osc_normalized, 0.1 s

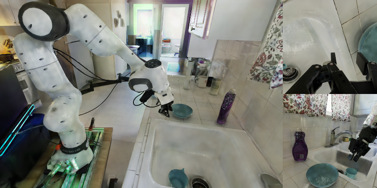R 496 138 97, 35 25 -90, 52 75 41, 41. Camera 307 -515 553, 3 89 -46, 100 -3 2

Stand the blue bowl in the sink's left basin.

[0.010, 0.015, -0.008, 0.006, 0.005, -0.003, 0.05]
